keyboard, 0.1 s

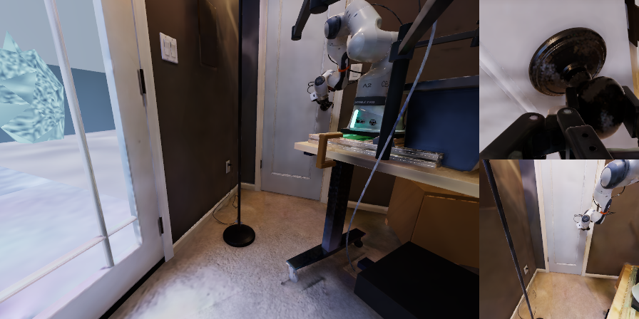R 714 10 1636, 48 51 71, 67 31 -68, 36. Camera 903, 0 28 96, 100 0 0

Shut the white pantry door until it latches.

> d1 r1 w2 q1 z26
